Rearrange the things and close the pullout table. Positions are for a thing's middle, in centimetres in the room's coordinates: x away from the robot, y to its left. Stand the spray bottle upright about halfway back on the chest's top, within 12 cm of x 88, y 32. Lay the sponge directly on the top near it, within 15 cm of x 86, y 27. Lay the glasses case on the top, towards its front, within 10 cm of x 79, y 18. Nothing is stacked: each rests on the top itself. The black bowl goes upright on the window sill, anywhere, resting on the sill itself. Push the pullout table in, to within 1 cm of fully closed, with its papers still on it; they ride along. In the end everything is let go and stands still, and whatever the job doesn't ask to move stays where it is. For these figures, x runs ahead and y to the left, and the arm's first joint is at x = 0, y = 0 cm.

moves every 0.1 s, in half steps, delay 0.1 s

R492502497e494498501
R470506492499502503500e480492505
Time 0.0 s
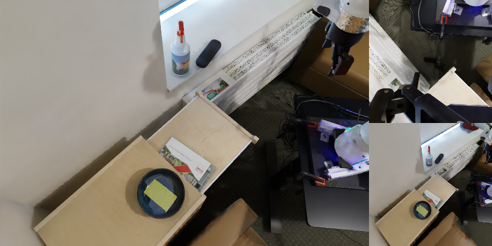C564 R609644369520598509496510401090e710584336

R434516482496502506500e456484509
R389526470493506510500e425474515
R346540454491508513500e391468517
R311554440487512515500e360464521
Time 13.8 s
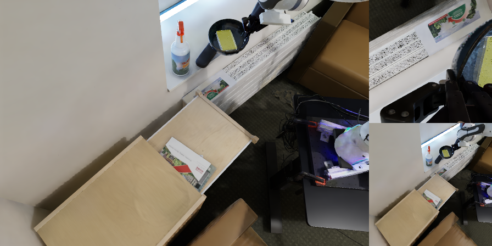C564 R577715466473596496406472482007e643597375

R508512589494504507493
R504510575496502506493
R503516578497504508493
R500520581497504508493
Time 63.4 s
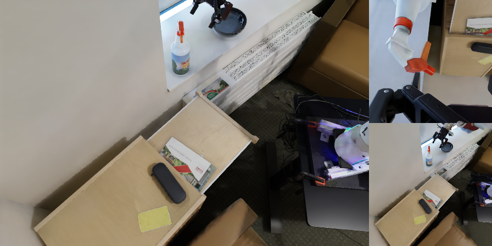C564 R519669435447571453568502426089e643604386

R483540559490522507500
R481542555492520506500
R482546552492520506500
R487546548494518505500
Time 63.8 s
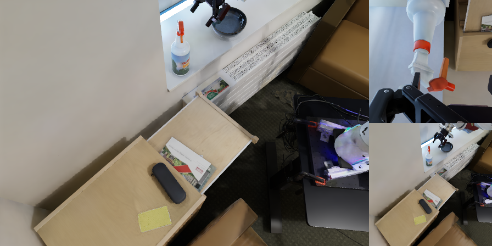C564 R518675443439566457559501419089e643608390

R491536537495512504500
R492530530495510504500
R491522524498508505500
R492520521500506504500
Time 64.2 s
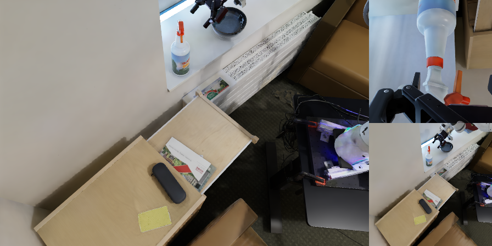C564 R517681449435564459552499415089e643610392

R492518517
R495518513499502503500
R495516513500502504500
R493516514
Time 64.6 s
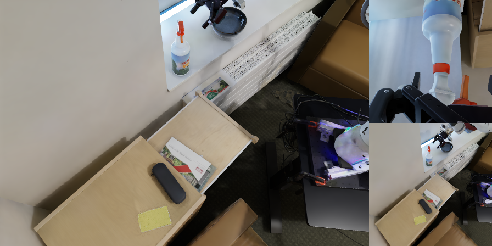C564 R517684451433562460550499413089e642612393

R493514514502502504500
R493510510
R494504505
R495502503
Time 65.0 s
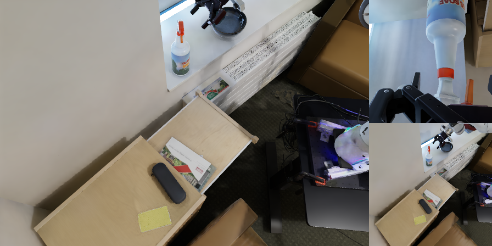C564 R517685452431562462548499412089e642613394

R496500500
R496500500
R496500500
R496500500
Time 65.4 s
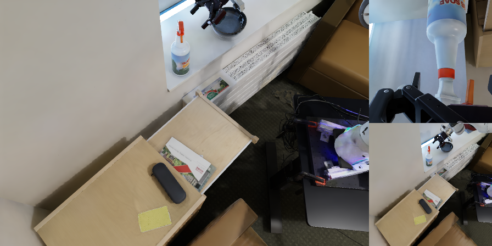C564 R516685453431562462548499412089e642613394

R496500500
hold
hold
hold
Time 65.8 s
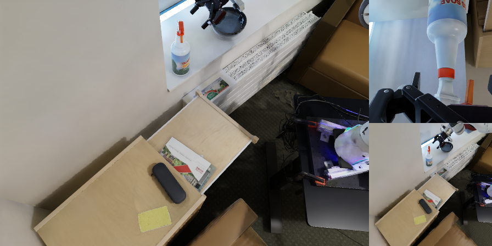C564 R516685452431562462549500413089e642613394

hold
hold
hold
hold
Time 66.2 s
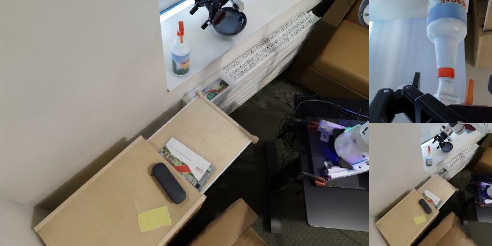C564 R516685452431562462549500413089e642613394

hold
hold
hold
hold
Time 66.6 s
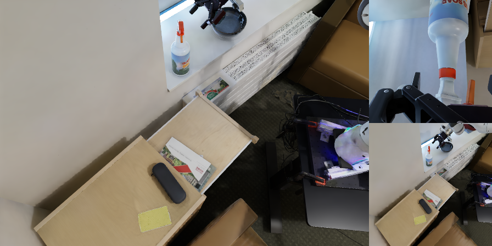C564 R516685453431562462549500413089e641614394

hold
R487514491497500499493
R472528482497500499493
R457542474498500501493
R446550470
R441554472
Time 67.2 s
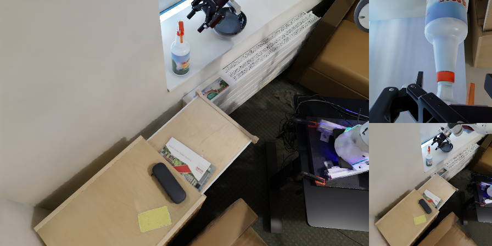C564 R512690449432561460550499413082e639616394

R440552475
R444546480
R449540484
R456530490
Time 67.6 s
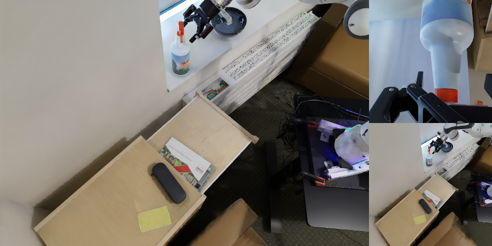C564 R504698443432562460550499414082e634621394

R463522495
R474512501
R483504506
R490500507500504500460
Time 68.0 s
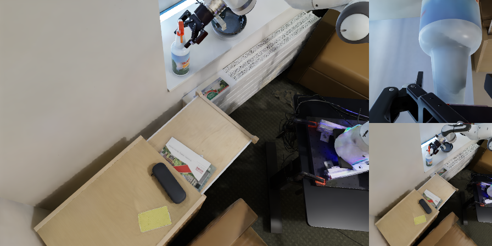C564 R500701442432561460551500414082e632624394

R493498508500504500460
R494498507500504500460
R495498504500504500460
R495498504499504498460
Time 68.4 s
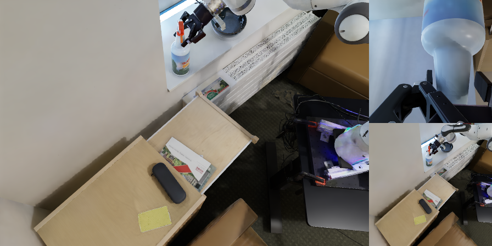C564 R500701443431561460550500413051e631624394

R496500502499504498460
R497500499500502500460
R499500498502500499460
R506478495502500499460
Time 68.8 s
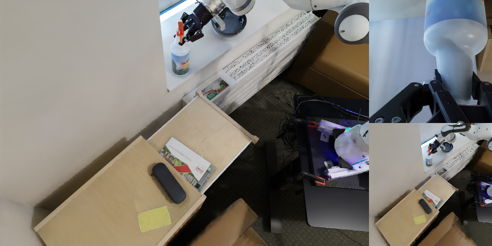C564 R499701443431561461548499412040e631624394

R514454491502498499460
R525418486
R536382483
R544376480
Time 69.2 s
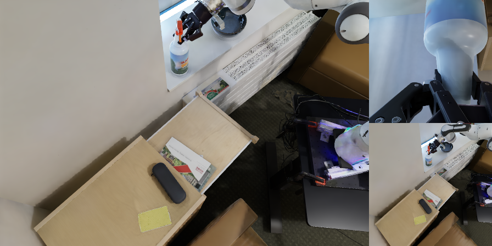C564 R498696443430561462548501412040e632622393

R552384474
R553422471497496495490
R547458474497496495490
R542482476497496495490
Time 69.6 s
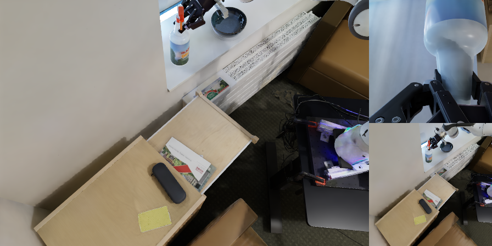C564 R500682442429561464547502412040e635616391

R536492479497496495490
R534490482496496495490
R530484484
R527482487
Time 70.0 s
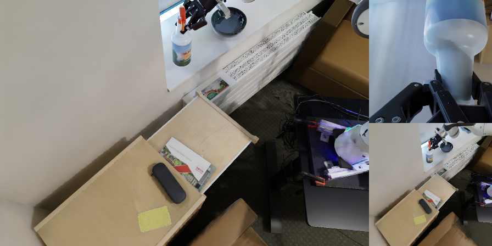C564 R502683441430561463548500412040e636613390

R521484488
R511492490
R504500494
R498504496
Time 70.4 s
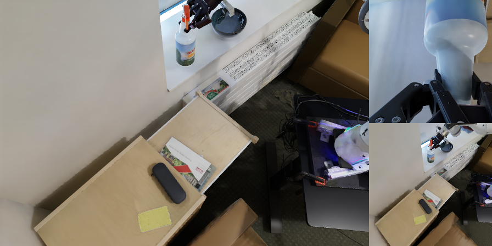C564 R505680440431562461549499413040e638611389

R496506500
R495504504
R494500505
R494500507
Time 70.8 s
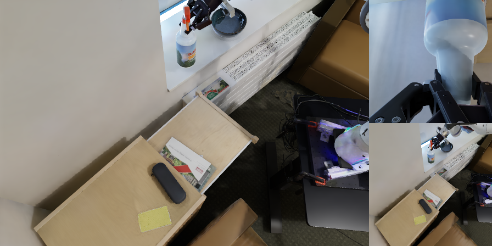C564 R505681439432562461549499413040e638610388

R494500507
R494500507
R494500505
R494500505
R494500505
R495492476501498502490
R497486446
R498488448
R507484429
R514482416504498500490
R518480401
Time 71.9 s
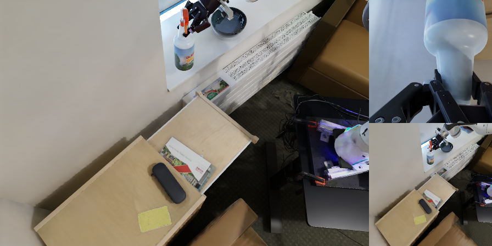C564 R503679431432560458551498414040e639608386

R521484417
R519486414506498499490
R519490412506498499490
R517492404507498501490
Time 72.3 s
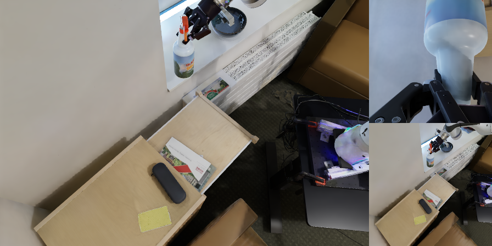C564 R503676419433561457552497415040e640602381

R515496423507498501490
R511498420507498501490
R508500417507498501490
R502500409507498501490
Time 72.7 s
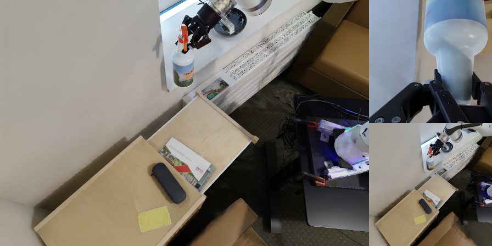C564 R502676407434561455554497416040e641598377

R503502426507500501490
R498504424507500501490
R493506424505498502490
R489508415505498502490
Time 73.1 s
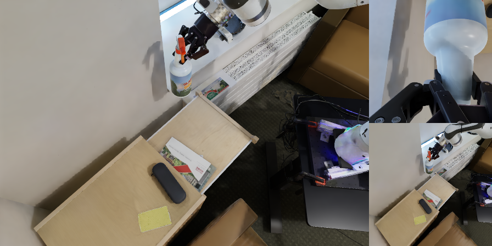C564 R499676395435561454556497417040e641597373

R493506433505500502490
R488508433507500501490
R483510431507500501490
R477512422505500502490
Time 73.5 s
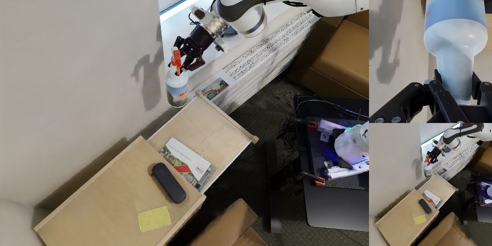C564 R495678384436561453558498418040e639596370

R482510438
R477514436503500501490
R471518434
R465522426503500501490
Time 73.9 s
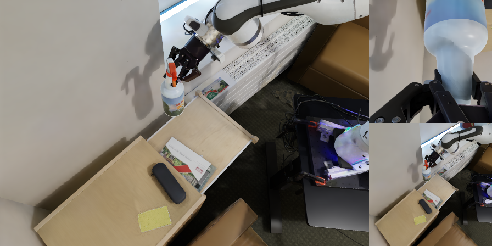C564 R492679374437561453559499419040e637597367

R470520441
R464520437
R460518437502500499490
R454518429
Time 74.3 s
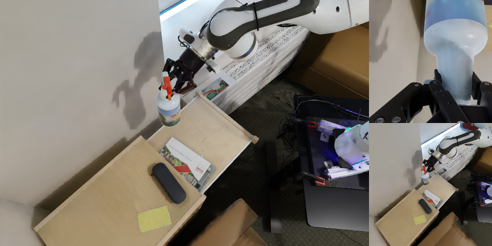C564 R488682363438562452561499420040e633598365

R459514444
R455516441503500501490
R453518438
R448522431503498503490
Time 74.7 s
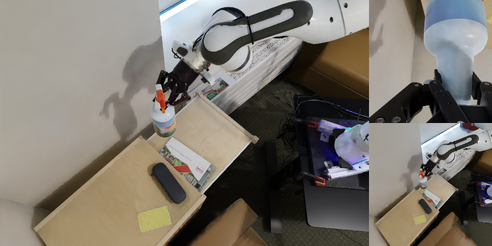C564 R483683352438561451561498421040e629600363

R455518446
R453520442
R452520439504498500490
R447520430
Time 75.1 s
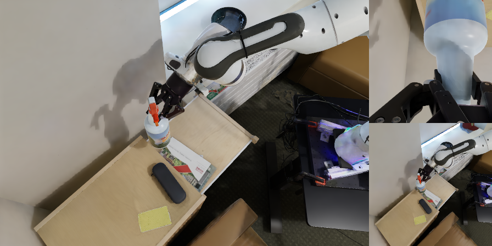C564 R478686342439561449563498422040e625604361

R454518444
R452520440505500502490
R450522440505498502490
R446524432
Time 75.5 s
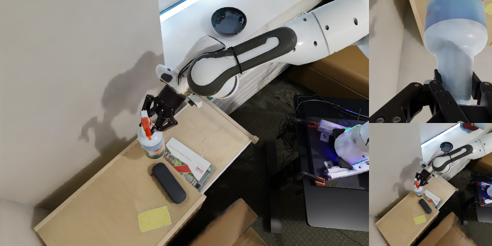C564 R473688331440561448564498423040e620608358

R454520449
R452522445505500502490
R450522440
R445524433505498502490
